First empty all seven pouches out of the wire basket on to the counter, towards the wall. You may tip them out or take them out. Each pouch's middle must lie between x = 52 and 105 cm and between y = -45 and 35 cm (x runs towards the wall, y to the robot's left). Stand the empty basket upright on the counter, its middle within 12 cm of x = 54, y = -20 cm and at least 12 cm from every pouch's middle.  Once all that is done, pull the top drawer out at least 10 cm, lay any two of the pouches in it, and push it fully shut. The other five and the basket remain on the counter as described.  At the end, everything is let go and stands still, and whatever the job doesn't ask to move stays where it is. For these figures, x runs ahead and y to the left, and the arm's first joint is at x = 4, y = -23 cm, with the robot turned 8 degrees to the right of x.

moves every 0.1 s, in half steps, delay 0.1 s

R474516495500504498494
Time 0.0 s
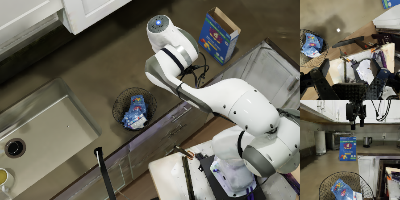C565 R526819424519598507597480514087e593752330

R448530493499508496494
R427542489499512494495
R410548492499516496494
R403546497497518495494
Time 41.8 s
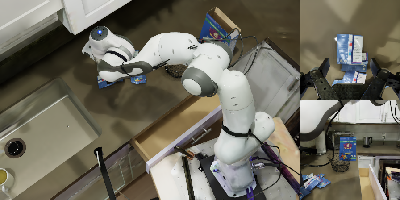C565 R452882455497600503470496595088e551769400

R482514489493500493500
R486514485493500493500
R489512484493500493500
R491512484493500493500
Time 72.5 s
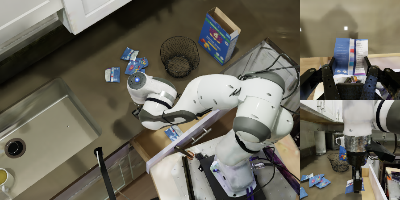C565 R503878406512599509575485564061e583747355

R576496438512504492490
R581500431512504492490
R574524438512504492490
R564548450511504494490
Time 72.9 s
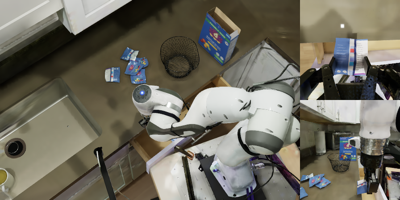C565 R512879395517598513575479563061e590747347

R548550468509506495490
R527566486506504499490
R510580500
R503596509
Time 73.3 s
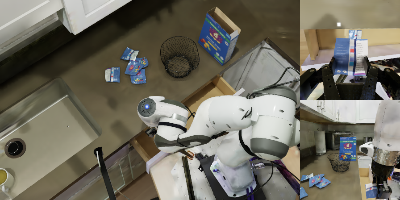C565 R518887391519597516574475562061e589747346

R501582508
R499588504
R495592503
R493602503
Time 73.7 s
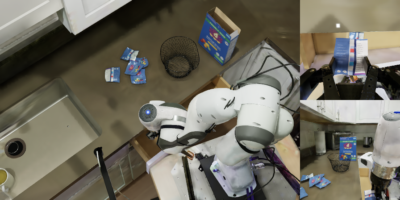C565 R518897392520597517574474562061e580747354

R491584496496504501490
R487588492493506503490
R483592493493506503490
R485600495495504503490
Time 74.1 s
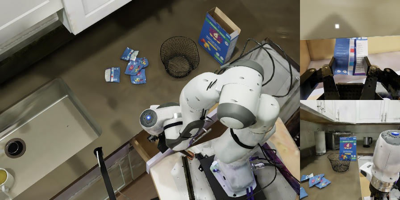C565 R519909393520596518574473562061e569750369

R487586494493506503490
R489586492494506501490
R487578492
R487572494
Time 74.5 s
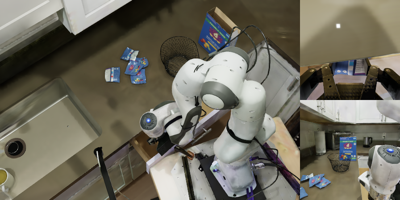C565 R519922393520597516575474561061e560757386

R489564494
R491556496
R492546497
R492538499
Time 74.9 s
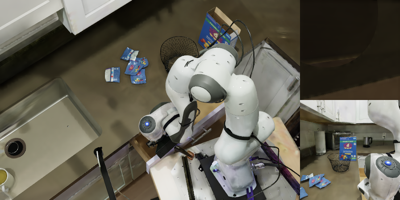C565 R518929393520597516575474561061e554763393

R494528499
R494524499
R496522499
R496524499
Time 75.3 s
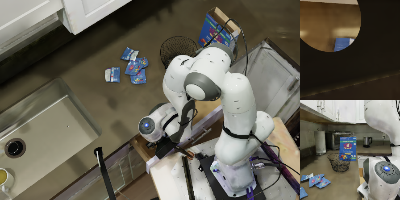C565 R518933392521597516575474561061e551766395

R496526499
R496520499
R496516499499500504527
R496510499499500504527
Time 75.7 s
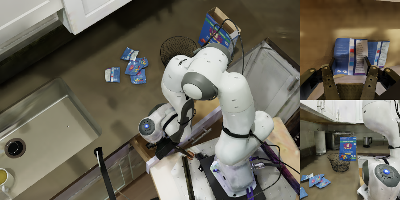C565 R518935393520597516575474561061e549768397

R496510499500500502527
R496510497500500502519
R498508498502500502510
R498506498
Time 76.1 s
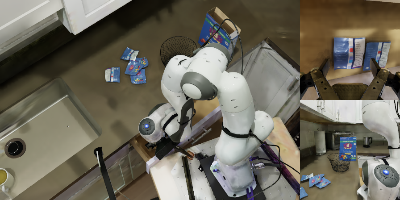C565 R517935393520597515575475561087e549768397

hold
hold
hold
hold
